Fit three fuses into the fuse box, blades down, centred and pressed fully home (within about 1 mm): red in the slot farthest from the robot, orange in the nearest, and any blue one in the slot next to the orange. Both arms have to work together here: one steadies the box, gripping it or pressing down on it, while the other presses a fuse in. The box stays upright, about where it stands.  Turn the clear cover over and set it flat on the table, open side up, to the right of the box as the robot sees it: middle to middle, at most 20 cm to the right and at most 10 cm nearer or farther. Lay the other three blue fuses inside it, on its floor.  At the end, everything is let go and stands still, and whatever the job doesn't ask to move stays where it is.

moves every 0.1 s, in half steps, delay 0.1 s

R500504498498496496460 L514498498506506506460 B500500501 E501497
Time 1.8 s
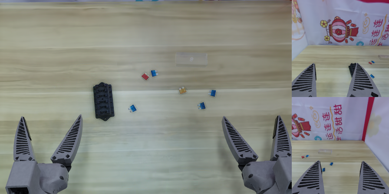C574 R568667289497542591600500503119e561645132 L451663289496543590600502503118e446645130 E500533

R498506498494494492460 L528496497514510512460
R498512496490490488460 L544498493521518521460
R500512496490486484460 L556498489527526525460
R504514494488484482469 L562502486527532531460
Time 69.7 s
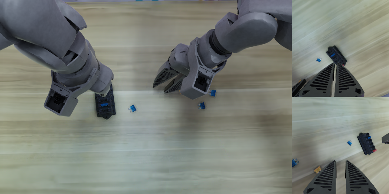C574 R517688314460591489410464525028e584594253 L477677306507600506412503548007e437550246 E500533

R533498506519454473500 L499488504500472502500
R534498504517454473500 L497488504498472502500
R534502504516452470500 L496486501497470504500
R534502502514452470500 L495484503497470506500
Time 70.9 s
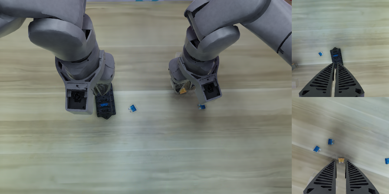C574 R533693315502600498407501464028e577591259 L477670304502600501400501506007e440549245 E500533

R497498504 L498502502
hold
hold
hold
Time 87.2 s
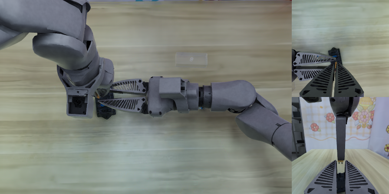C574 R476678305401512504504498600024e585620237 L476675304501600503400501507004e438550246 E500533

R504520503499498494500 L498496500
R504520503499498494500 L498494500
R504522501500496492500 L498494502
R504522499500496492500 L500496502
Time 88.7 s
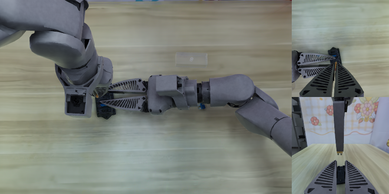C574 R477684306402520501501499600022e583620240 L476674305501600503400501509004e438550246 E500533

R500502522501496494495 L506504489498548502500
R497498518501498494495 L507508483498548502500
R496496509501500496495 L508508481498546500500
R497498504500500498495 L506508481498546500500
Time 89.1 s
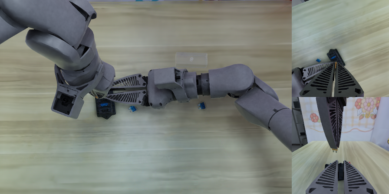C574 R478685309403524498498499600014e581619242 L476674303501600503409500541004e440552246 E500533

R500500500500500500495 L506508481496546499500
R500502500500500500495 L504510478496546501500
R500502500500500500495 L503512476496546501500
R500502498500498500495 L507510475496546499500e499480496
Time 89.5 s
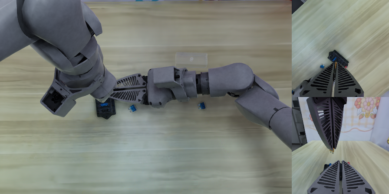C574 R478685309403525499498498600003e581619242 L477674302501600502427499569004e439552246 E500533

R498502498 L506508477496546499500e508466489
R498502500 L511496494502548500500
L514500492502550500500
R500502500500502500509 L512508490500550498500
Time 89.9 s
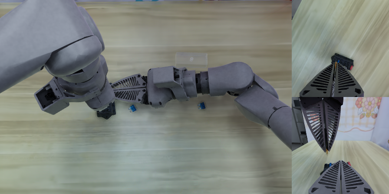C574 R477686309403525498497498600000e580619243 L477676298501600500454500589004e439547245 E500533

R500504500 L509528494498544498500
R500504498 L507544497498540500500e514506501
R500506498 L509542498500528500500e514512503
R500508498 L513532496500516498500
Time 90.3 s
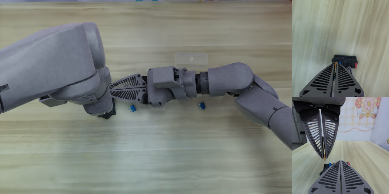C574 R477686310403525499498498600000e581619242 L477682297500600499481501598004e439547245 E500533

R500508498 L505520497500508498500
R500508498 L503510496
R500508498 L502504500
R500508498
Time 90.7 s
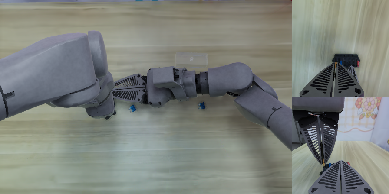C574 R477686310403525498498497600000e580619243 L478685297501600500486501599004e440548245 E500533

R500506498
R500506498
R500508498
R500508498
R502506498
R502504498
R500504498
R500504498
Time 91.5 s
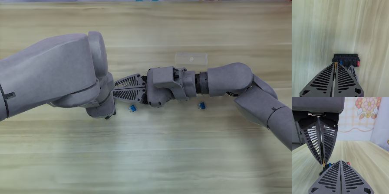C574 R477686310403525499498497600000e580619243 L478685297501600500487500599004e440548245 E500533

R502504498
R502504498
R500502498
hold
R503504496
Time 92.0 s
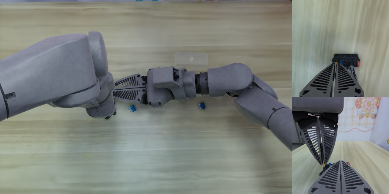C574 R477686310403525499498498600000e580619242 L478685297501600500487501599004e440548245 E500533

R502502498
R500502498
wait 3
L502500500
L504504503500498500500
L504506503
L500508500
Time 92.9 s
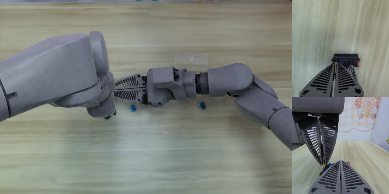C574 R477686310403525499498498600000e581619242 L478686297501600500486501599004e440548245 E500533

R500500498 L498508500
L498508500
L498508500
L498504500
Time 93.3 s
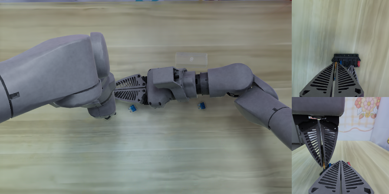C574 R477686309403525499498498600000e581619242 L478687297501600500486501599004e440549246 E500533

L500502500
L500504500
L500506500
L500506500
L500506498
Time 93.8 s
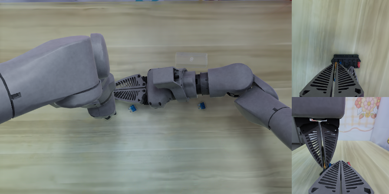C574 R477686309403525499498498600000e581619242 L478688297501600500486501599004e440550246 E500533

L502506500
L502506500
L502506500
L502508500
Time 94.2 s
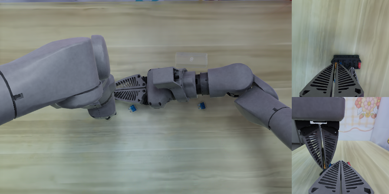C574 R477686309403525499498498600000e581619242 L478689297501600500486501599004e441551246 E500533

L502508500
L502502500
L502496500
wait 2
L502500500
L502502500
L500500500
hold
R500498500
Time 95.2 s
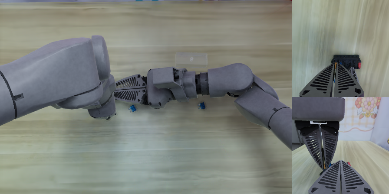C574 R477686309403525499498498600000e581619242 L478689297501600500486500599004e441551246 E500533

hold
hold
R500500502
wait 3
L500504500
L500508500
L500510500
L500508500
L500502500
hold
R500498502 L500500500
L500498500
R500496502
hold
R500498502
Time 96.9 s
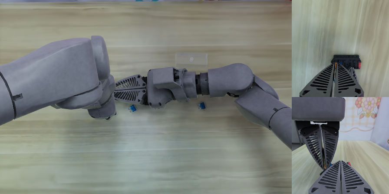C574 R477686309403526498498498600000e581618242 L478689297501600500486500599004e440551246 E500533

hold
R500500502
R500502502
hold
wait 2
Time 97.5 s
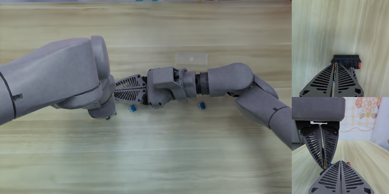C574 R477686309403526498498498600000e581619242 L478689297501600500486500599004e440551246 E500533

hold
R500500500498500502490 L500500500500500500514
L500500500500500500505
hold
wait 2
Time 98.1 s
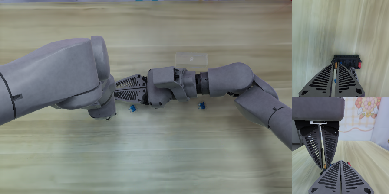C574 R477686309403525498498498600000e581619242 L478689297501600500486501599009e440551246 E500533

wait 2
R500492500 L500494500
R500482500 L500488500
R509470504 L498480500
R522466504 L498474500
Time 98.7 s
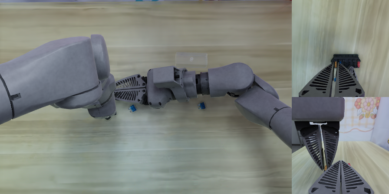C574 R477684309403524498498500600000e582618242 L478687297501600500486500599009e440550246 E500533

R518478503 L498482500
R508492500 L498494500
hold
hold
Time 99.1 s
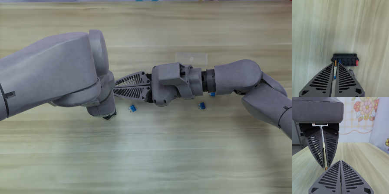C574 R480680309403525499498499600000e585615242 L478684297501600500486500599009e440548245 E500533

hold
hold
hold
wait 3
R504500503500500500540 L500500500500500500540
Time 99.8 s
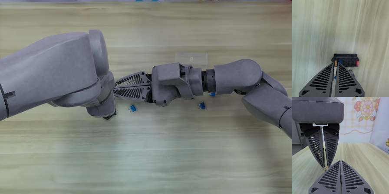C574 R480680309403525498498499600000e585615242 L478684297501600500486500599009e440548245 E500533

R510498502500500500540 L500500500500500500540
R519500508500500500540 L500500500500500500536
R520498504500498500532 L495500515504500501520
R544502517502498488523 L497496518504500501511
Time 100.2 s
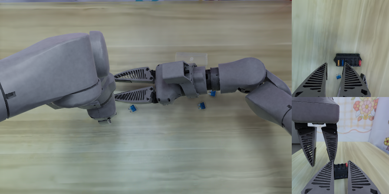C574 R483680310403526498498499600048e585614242 L479684295502600498486502599054e440548245 E500533

R574506539503500476509 L501494515
R600504554502502468500 L510490522502492490500
R611504560501502465500 L518488532502482478500
R616500563501504464500 L525488548499470465500
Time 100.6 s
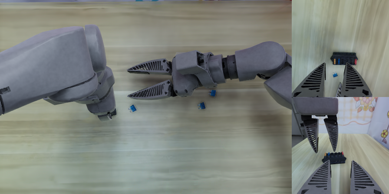C574 R498683316409542497496499600063e588608244 L480683299506600500482501598059e438548245 E500533

R614500563503504464500 L528488556496464458500
R615494561503506464500e503468515 L528488558494460458500
R615496559503506464500 L526490554492460458500
R616498551501508465500 L521492549490462457500
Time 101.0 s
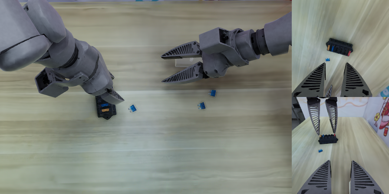C574 R521684326424565499498499600063e589601247 L487679309533594502460512591059e425553247 E500533

R617496549501506464500 L518494546488462457500
R598496539499506465500 L516496542488464459500
R579496534498506469500 L515498538486464459500
R544500523497502483500 L516498534484464456500
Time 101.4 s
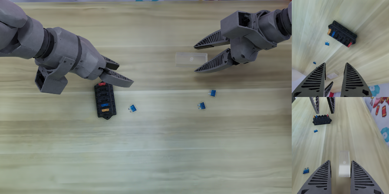C574 R544685334443582501502500600063e587595250 L492676318559581507445534576059e415562248 E500533

R515504515 L512498531484466456500
R499508504e493502505 L511498527484468454500
R494506499e504496499 L512500525484468454500
R495494507 L510500522482470454500
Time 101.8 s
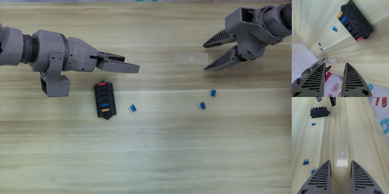C574 R549687335448585500502502600063e585595253 L497673324579559515444560558059e407575246 E500533

R494492509 L510498520482472454500
R495496505 L511498516482472454500
R493496503e507494497 L512498512480472453500
R496498501e507494497 L511496508481474452500
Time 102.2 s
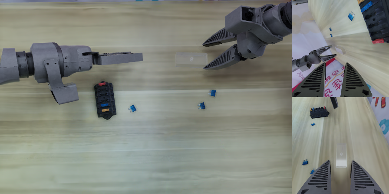C574 R549687336448585500502501600063e584594253 L500669329591533526459582539059e403589244 E500533

R497496504 L511494504481476452500
L513492498480476453500
L515488495481478452500e498578467
L512488490484482454500
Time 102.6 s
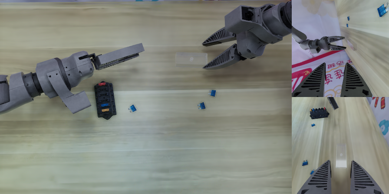C574 R548686336447585500502501600063e584594253 L503664331591504540485596523059e403603239 E500533

L513500484483486460500
L512498488488490469500
L507496493492492478500
Re507490497 L505500497496496489500
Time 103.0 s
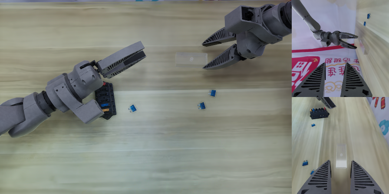C574 R548686336447585500502501600063e584594253 L505661330586486549509599513059e406613235 E500533

Re507492497
R497494507
hold
R505508493e507498495
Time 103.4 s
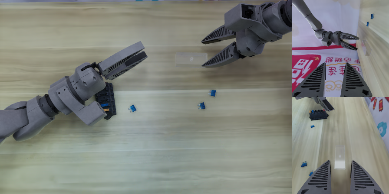C574 R547685337446584501502500600063e584593254 L505661329585483550512599512059e407615234 E500533

R505508493e507498495
hold
R495496503
R497496504
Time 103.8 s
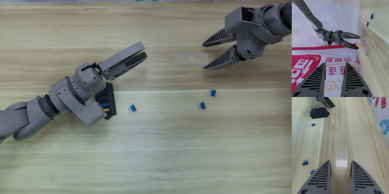C574 R548686336447585500502501600063e584593253 L505661329585483550512599512059e407615234 E500533

hold
hold
hold
hold
R491514502500500500491e500502500
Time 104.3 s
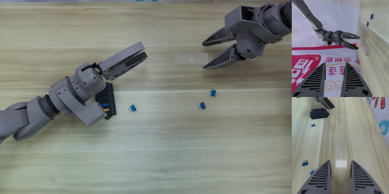C574 R548686336447585500502501600063e584593254 L505661329585483550512599512059e407615234 E500533

R483526503500500500491e491512504
R479530502502498498495
R484538497
R491532492
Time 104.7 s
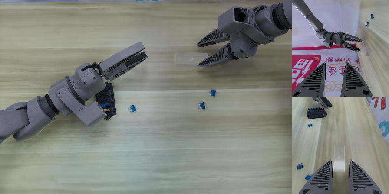C574 R545690338447585502502499600053e583594254 L505661329585483550512599512059e407615234 E500533

R495524493
R497512495
R498506498
R498504498
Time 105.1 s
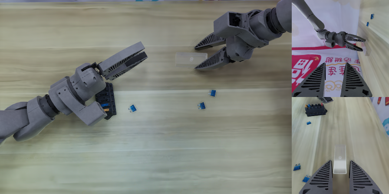C574 R544693337448585501502499600053e582595254 L505661329585483550512599512059e407615234 E500533

R499504496
R499504496
R501504496
R502504498
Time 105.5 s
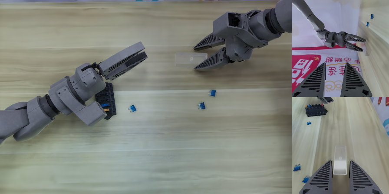C574 R543693337447585501502500600053e582596254 L505661329585483550512599512059e407615234 E500533

R502504498
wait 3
R500500500498500500495
R500500500498500500495
R498500500500500500494
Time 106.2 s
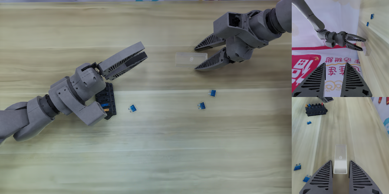C574 R544693337448585501502500600050e582596255 L505661329585483550512599512059e407615234 E500533

R498500500500500502494
R502500502500500500494
R498500502500500500494
R496500499500500500494
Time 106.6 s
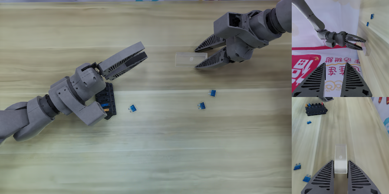C574 R544694337448585500501500600042e581596255 L505661329585483550512599512059e407615234 E500533

R502500500500502500494
R504498503500502500495
R502500502500500500495
R500500502500500500507
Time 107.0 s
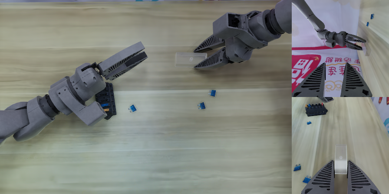C574 R544693337448585501502500600040e582596254 L505661329585483550512599512059e407615234 E500533

hold
hold
hold
hold
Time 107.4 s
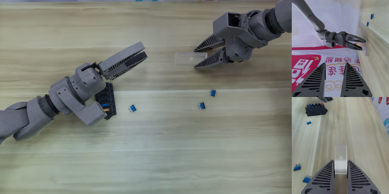C574 R544693337448585501502500600040e582596255 L505661329585483550512599512059e407615234 E500533

R500490500
R500480500
R498468502499506504500 L502500502
R496464501497512507500
R490464498488526518500 L502498500
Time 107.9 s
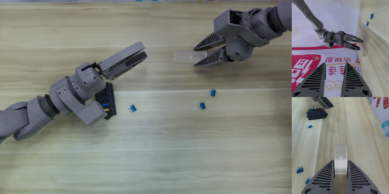C574 R542689336445584501504501600040e584594253 L505661329585483550512599512059e407615234 E500533

R484466497485536528500 L502498500
R481474492480540531500 L504500503
R480482486476538532500
R479484484474536532500 L504498503e495508493
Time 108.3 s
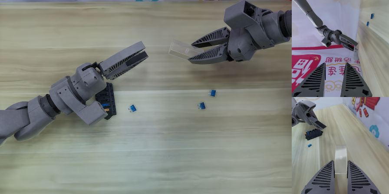C574 R537681337431572508527516595040e589593249 L506661330585483550512599512059e407615234 E500533

R475486481472536531500 Le495510493
R475484481472534531500 L505512493
R477482481471532533500 L505510495
R479480482469530533500 L504504499
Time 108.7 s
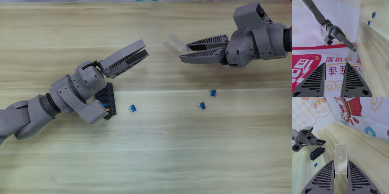C574 R531676334418555515542541581040e593595244 L506660330585483550512598513059e407616234 E500533

R481480482467530532500 L504504499
R481476484467528532500 L504502499
R483476482467526534500 L504502499
R481476482467526534500 L504500501
